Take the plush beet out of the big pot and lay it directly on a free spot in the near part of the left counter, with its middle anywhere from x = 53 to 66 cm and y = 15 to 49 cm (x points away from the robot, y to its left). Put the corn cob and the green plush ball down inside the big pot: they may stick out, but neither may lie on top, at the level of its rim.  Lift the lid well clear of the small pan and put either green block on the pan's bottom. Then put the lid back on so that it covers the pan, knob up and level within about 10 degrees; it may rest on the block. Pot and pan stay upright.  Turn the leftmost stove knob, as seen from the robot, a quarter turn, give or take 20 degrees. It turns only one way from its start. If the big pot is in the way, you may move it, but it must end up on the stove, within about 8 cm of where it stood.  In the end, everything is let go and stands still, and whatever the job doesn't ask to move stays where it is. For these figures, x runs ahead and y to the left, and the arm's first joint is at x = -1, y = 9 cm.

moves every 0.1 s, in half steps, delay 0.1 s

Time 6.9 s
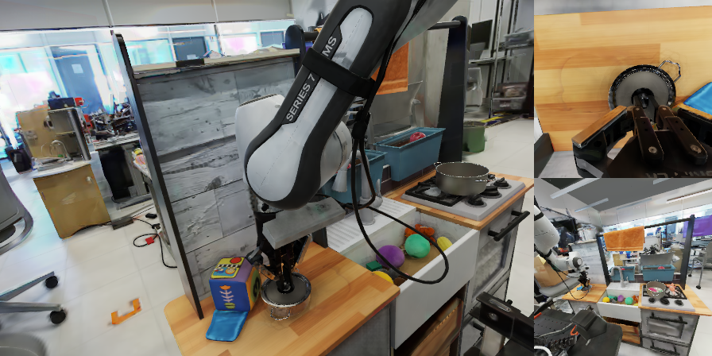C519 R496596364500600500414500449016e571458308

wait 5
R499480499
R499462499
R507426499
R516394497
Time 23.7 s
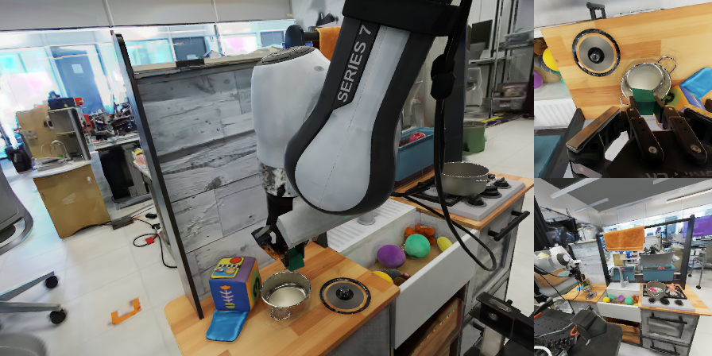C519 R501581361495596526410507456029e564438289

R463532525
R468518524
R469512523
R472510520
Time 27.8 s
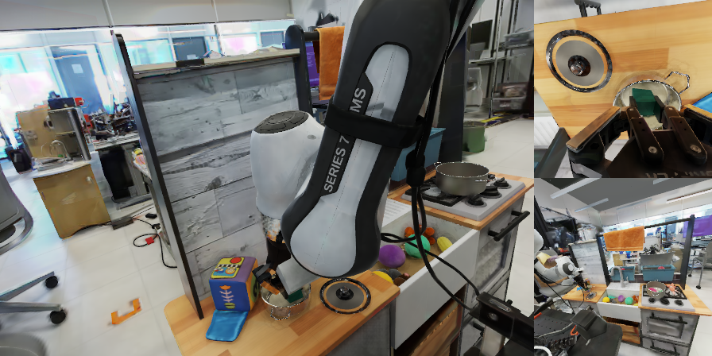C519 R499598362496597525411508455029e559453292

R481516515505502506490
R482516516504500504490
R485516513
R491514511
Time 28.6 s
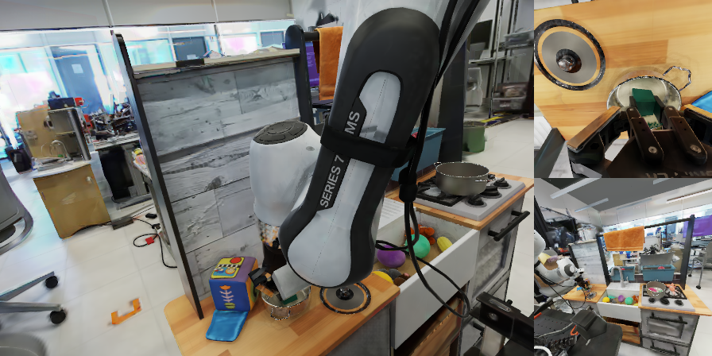C519 R496601364493596527411506455029e558457293

R504496499
R504496499
R504496499
R506496497
R504496496
R504496496
R504496496
R504496496
R504496496
R504496496
R504496496
R504496496
R503496497
R503498497
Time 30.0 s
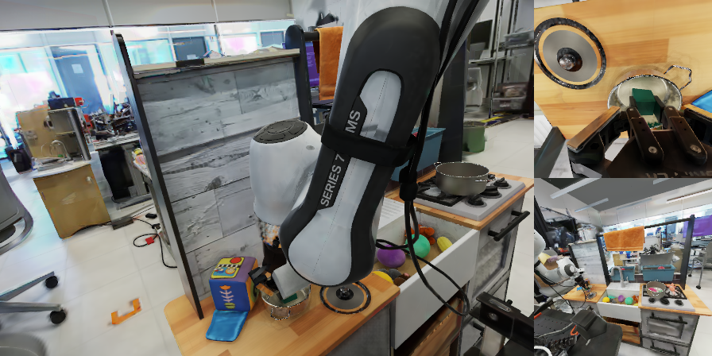C519 R496600364493596527411507455029e558457293

hold
R501500499500502500514
R499500499500502500513
R499500499501500499513
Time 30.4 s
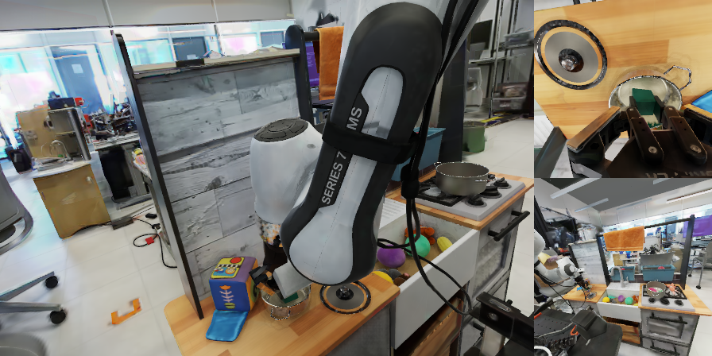C519 R497600364494596527411507455032e558456293

R499500501501500499507
R500502500
hold
hold
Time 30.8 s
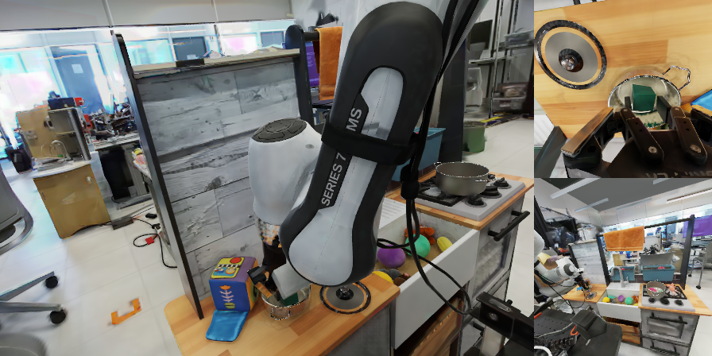C519 R497600363494596528411507455042e558456292

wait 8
R499480501
R499460501
R517438501494498500500
R538422498487498498500
R587434494475494493500
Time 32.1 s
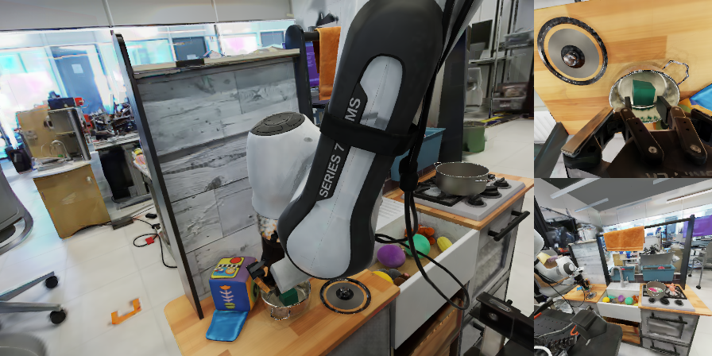C519 R497596364494596528411507456042e559453293

R626452491464490493500
R642468490458488492500
R641478492458488495500
R601502490467488500500
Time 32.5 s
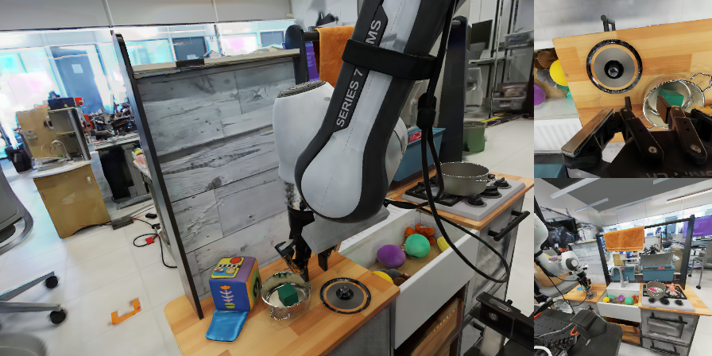C519 R514592365501599513411506454042e569444300

R562526485476490503500
R522544480484492503500
R497556481490494504500
R484558488494494505500
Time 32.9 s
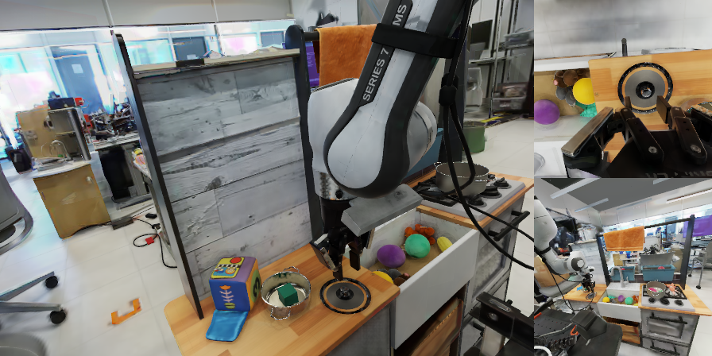C519 R527595364503600501413503451042e577443308

R479554500497496506500
R478538512501496507500
R476522519502496509500
R475512520502496509500
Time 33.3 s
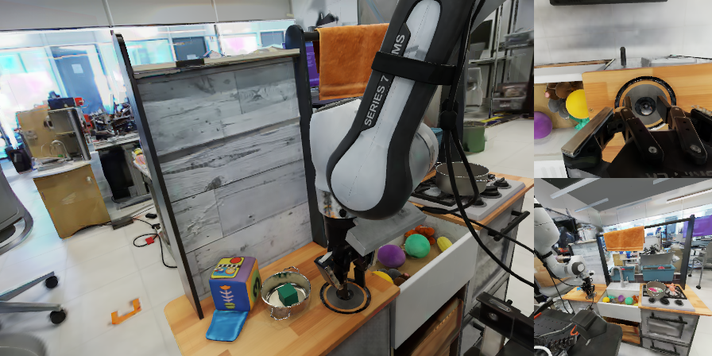C519 R528602361504600499413503450042e576447309

R476504519502496509500
R476502519501496507500
R478504517501496507500
R482504513501498507500
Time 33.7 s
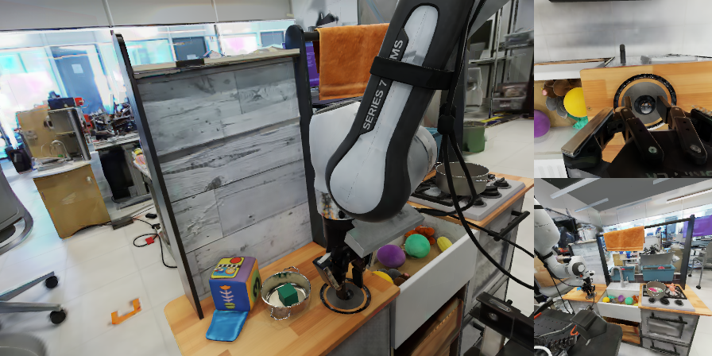C519 R527602362503600500414502450042e576448309

R488506508
R494506503
hold
hold
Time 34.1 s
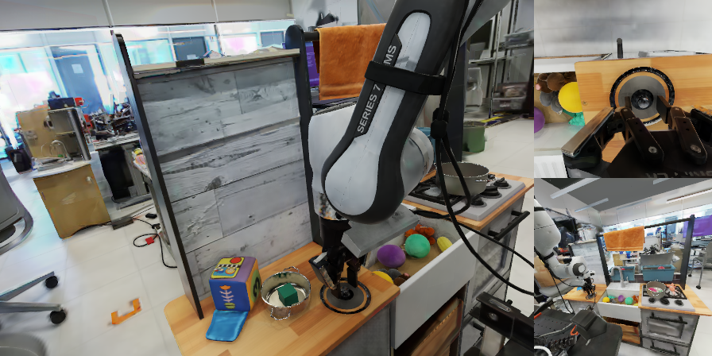C519 R525603363500600500414501449042e576449310

hold
hold
hold
hold
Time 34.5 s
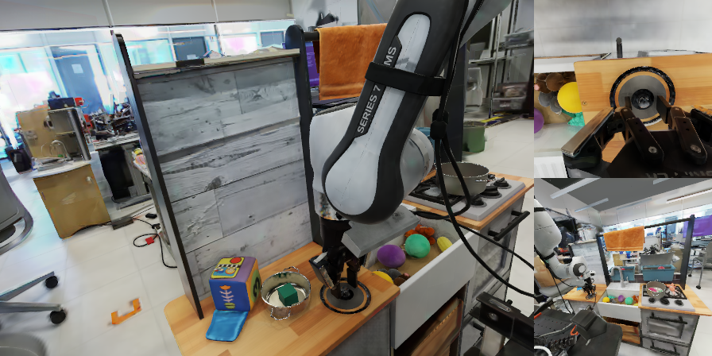C519 R525603363500600500414500449042e576450310

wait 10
R501498499500500500460
R501498499500500500460
R501496499500500500460
R501496499500500500470
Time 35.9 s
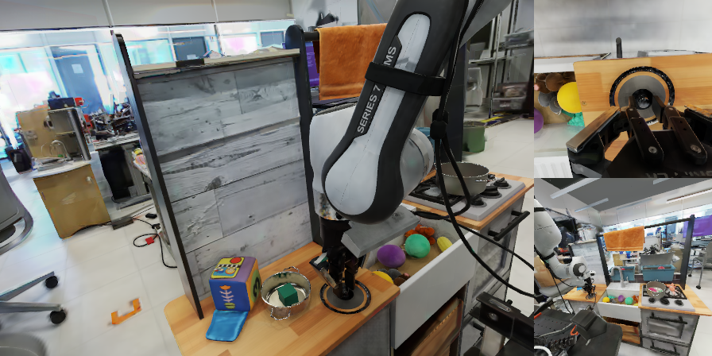C519 R525603363500600500414500449025e576450310

R501498499500500500479
R501498499499500499484
R503498497499500499484
R503500497499500499484
R503500497
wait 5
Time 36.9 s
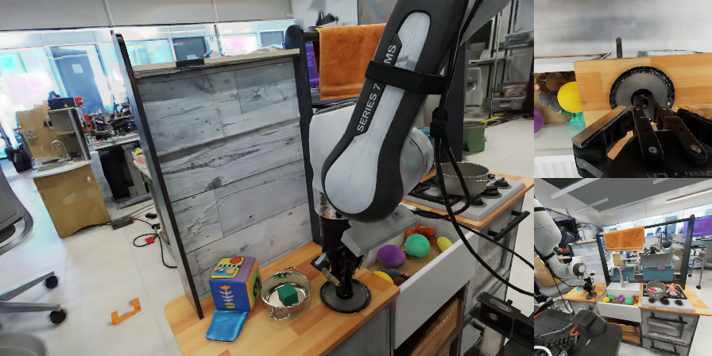C519 R525603363500600500414500449016e576449310

hold
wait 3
R500480500
R500458500
R496424501
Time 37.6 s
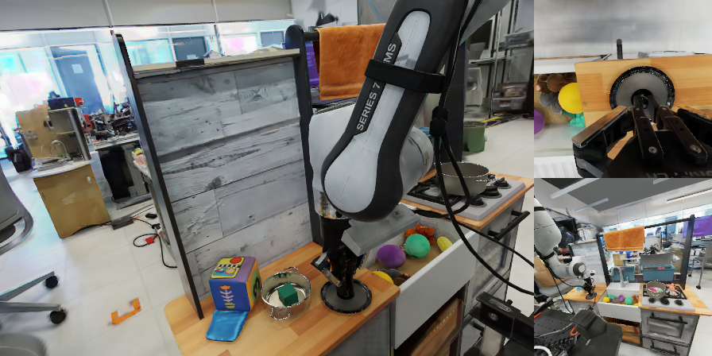C519 R525602363500600499414500449016e577448310

R490396501
R459404499
R431422498
R394456496
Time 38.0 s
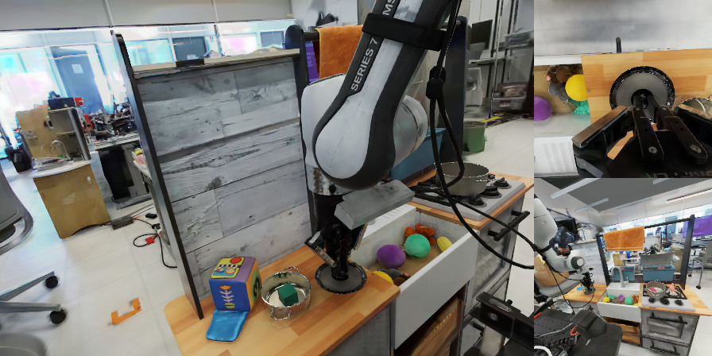C519 R523590364501600499414500448016e578442307

R364484502
R359504508
R365518514504506502490
R400542520504506502490
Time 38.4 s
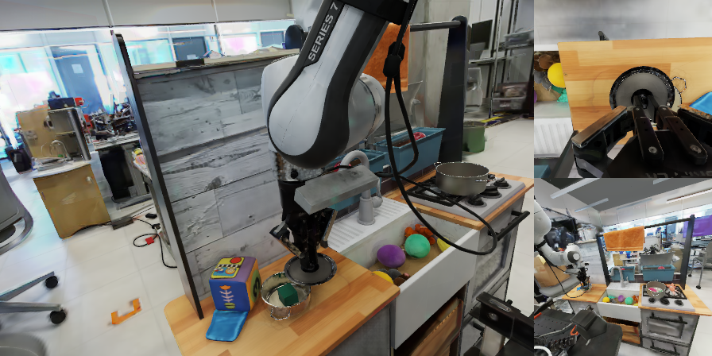C519 R507583361501600498415500447016e574442304

R431562525503506500490
R460570528503506500490
R474570528503506500490
R482556525504506502490
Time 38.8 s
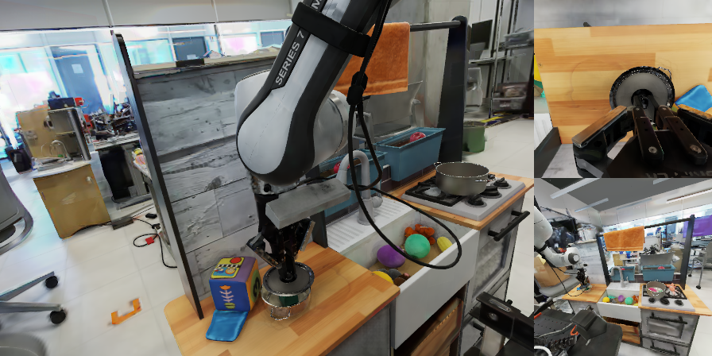C519 R498588361501600498415500447016e569449304

R482542522504506502490
R482528522504506502490
R482518522506506503490
R483514520506506503490
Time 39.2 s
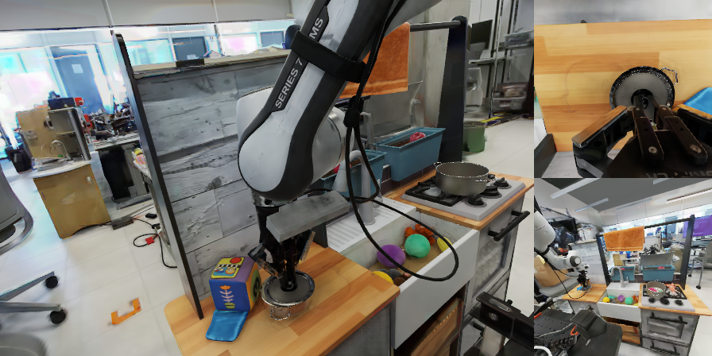C519 R498593362501600498415500447016e568454305

R485514519504506502490
R485514519504506502490
R486514518504506502490
R488516514
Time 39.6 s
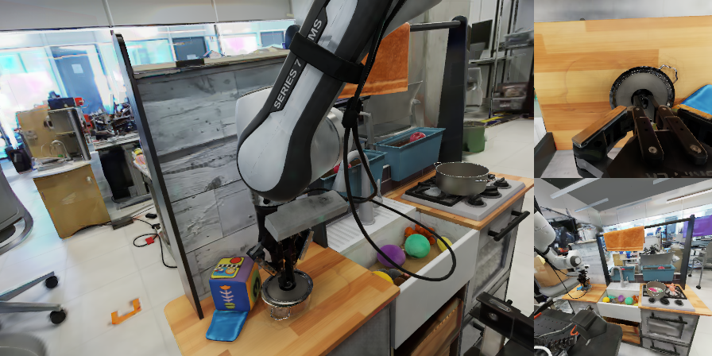C519 R497593363501600498415500448016e568454305

R490512509
R491508505
R494502503
hold
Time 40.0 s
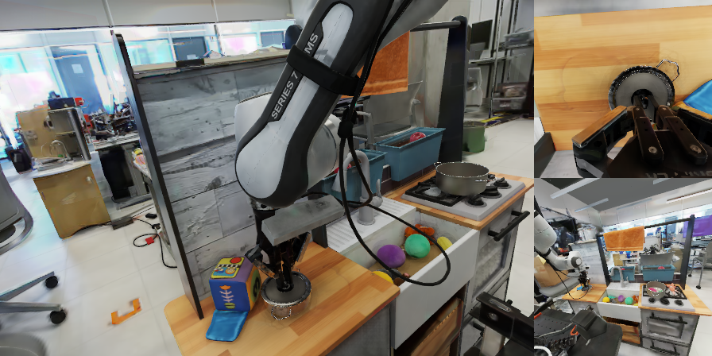C519 R496595364501600499414500450016e567457305

hold
hold
hold
hold
R503498500500498500524
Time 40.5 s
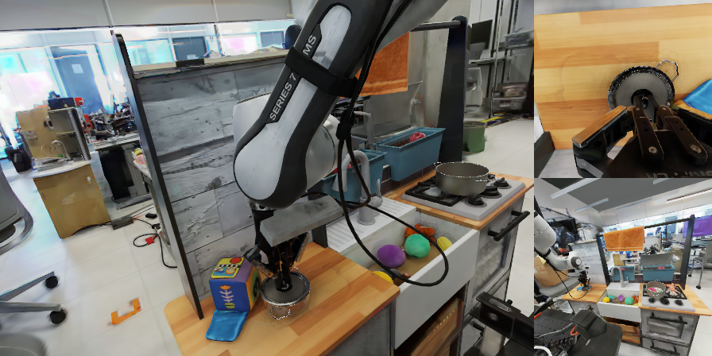C519 R496595364501600500414500450016e567457304

R501498499500498500524
R501498499500498500524
R501498499500498500516
R503498497500498500507
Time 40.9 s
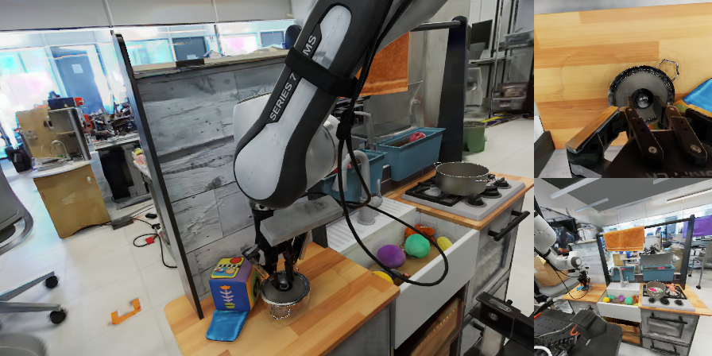C519 R496595364500600500414500450036e567457304

hold
hold
R503500497
R503500497
R503500497
R503500497
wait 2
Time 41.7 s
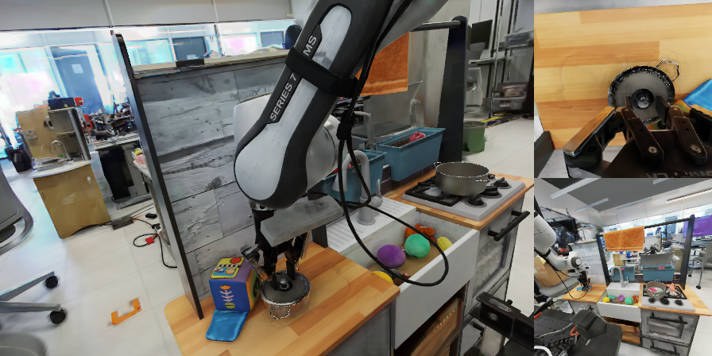C519 R496595364500600500414500449039e567457304

hold
hold
hold
R500496500
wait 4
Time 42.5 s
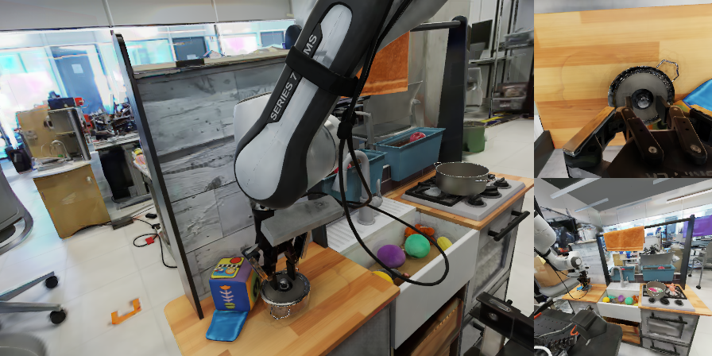C519 R496595364500600500414500449039e567457304

hold
hold
R501478499500500500515
R500456500500500500515
R508414503500504500513
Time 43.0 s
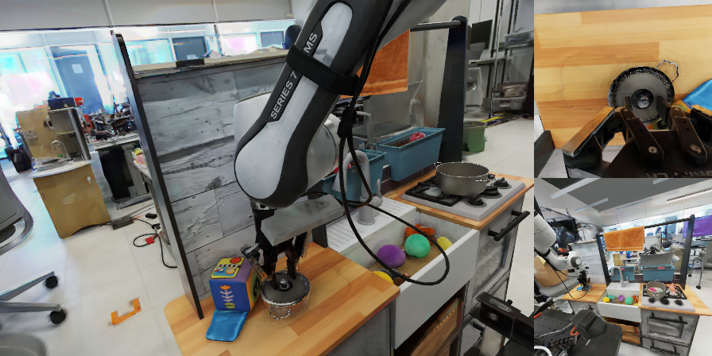C519 R496594364500600500414500449046e567456304

R517380507500508500500
R549382518499516499500
R578396529499526499500
R621434550497536500500
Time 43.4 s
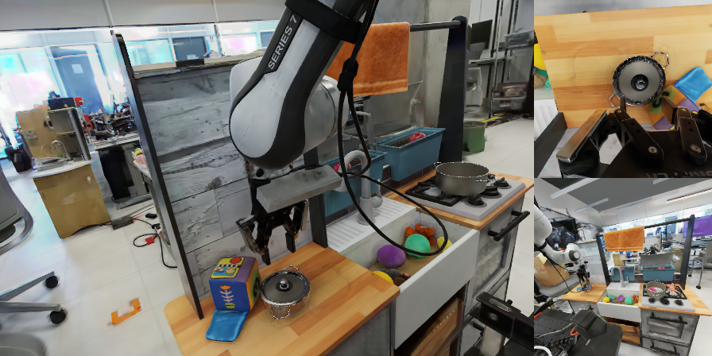C519 R497580368499600502413500451055e571446303

R650466564497542500500
R669488576499544501500
R671496585500546503500
R667496586500548506500
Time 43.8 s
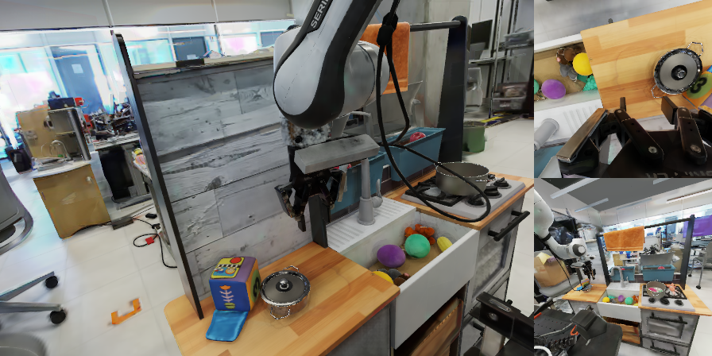C519 R519573379501600503406501466055e579437305

R661492589501548507500
R657488590503548506500
R655486591504546507500
R653488591504546507500
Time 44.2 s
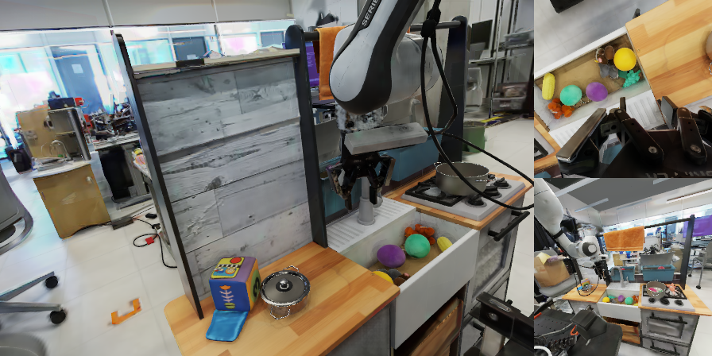C519 R546573393500600503401501488055e589434311

R651490593504546507500
R651490595503544506500
R649492600503544506500
R648492607504544507500
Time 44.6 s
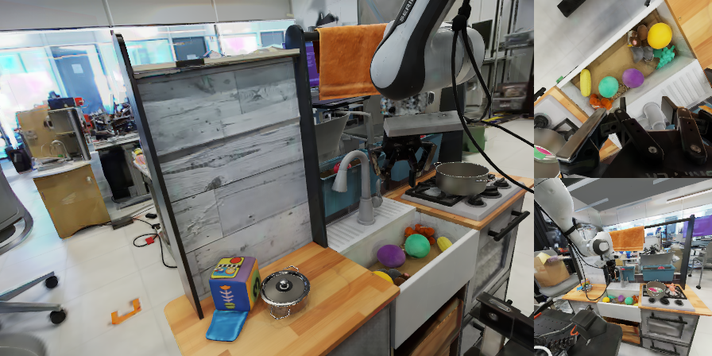C519 R573571406500600505400500510055e599433315

R646494611504544507500
R647500615503544506500
R647508618503544506500
R640512619500542506500
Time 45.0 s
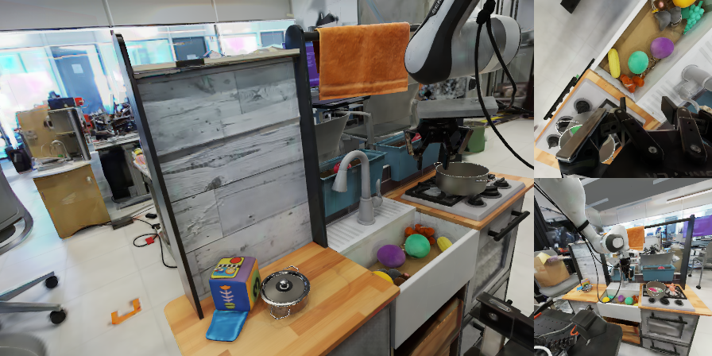C519 R599568420500600508405497530055e609435319

R634514619500542506500
R615516609500538506500
R596518600503534506500
R565520581501528504500
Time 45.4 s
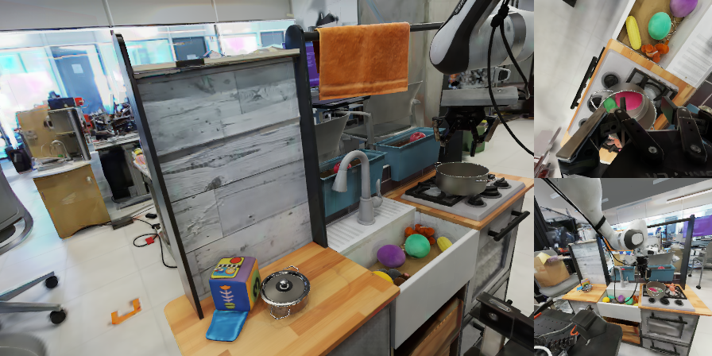C519 R622566433500600509412496548055e617442324

R542520567501522504500
R513518550501514504500
R497518538500510503500
R487516528498506504500
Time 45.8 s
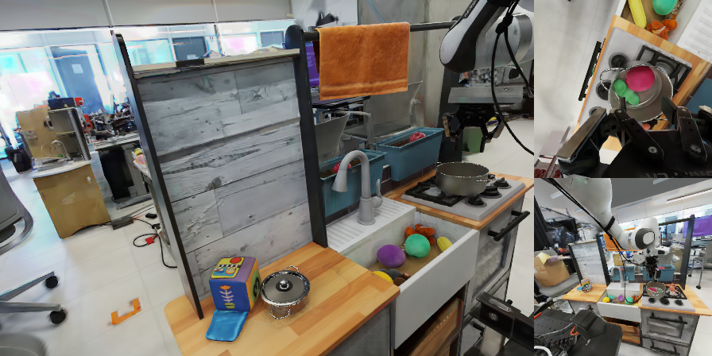C519 R632567440501599510417495555055e621448327

R486514521498506504500
R488514519498506504500
R488512516498506504500
R492510518
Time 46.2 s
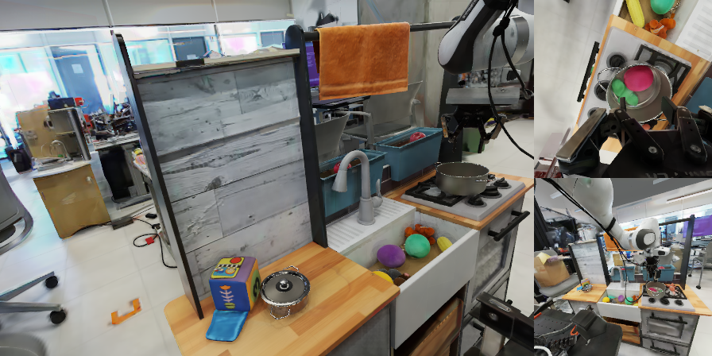C519 R631568440500600509417495556055e621451327

R495500521
R496492520
R498488515
R498488507
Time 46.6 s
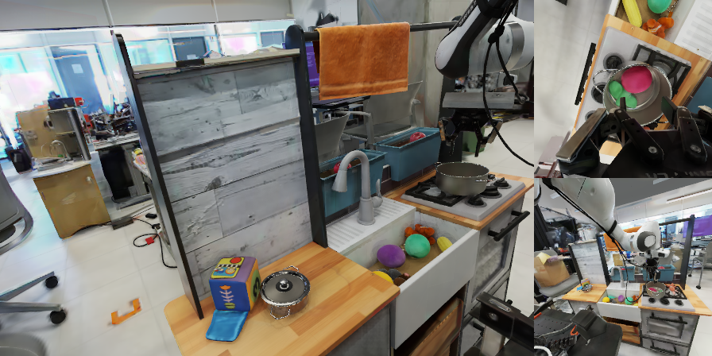C519 R630570442499600509418494557055e621454328

R499492501
R500498497
R500500494
R500500494
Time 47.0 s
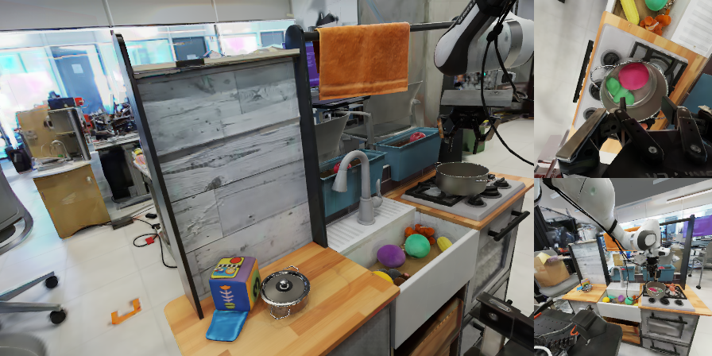C519 R630569443499600510418494557055e621454328

R500500494
R500500494
R500500494
R500500494
R500500494
R500500494
R500498497
hold
R499496499
R499496499
R501512504500506500500
R504530510499514499500
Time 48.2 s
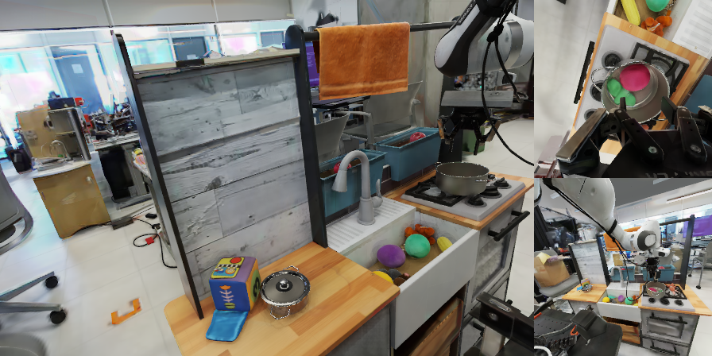C519 R630569443499600509418494558055e621455328

R508556517497522500500
R510578526494528500500
R507588531497524500500
R505590536499520499500
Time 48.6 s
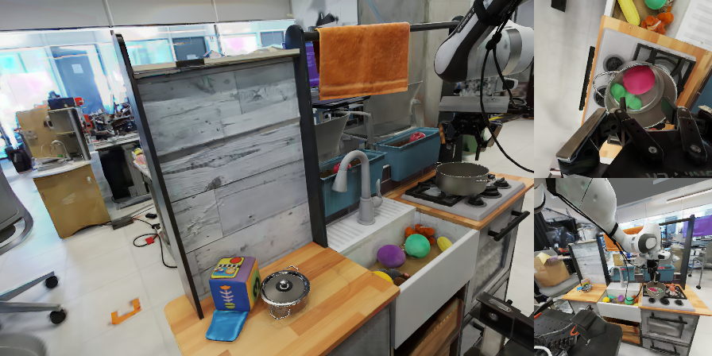C519 R631574442500600507425495566055e621459329

R503584533500512500500
R500576530501508501500
R500564527
R503552524
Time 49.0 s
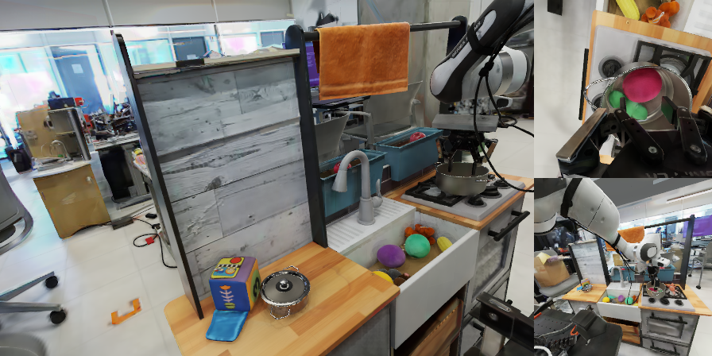C519 R631585444501600506429497570055e622471331

R505544520
R503540519
R503540516
R502540514
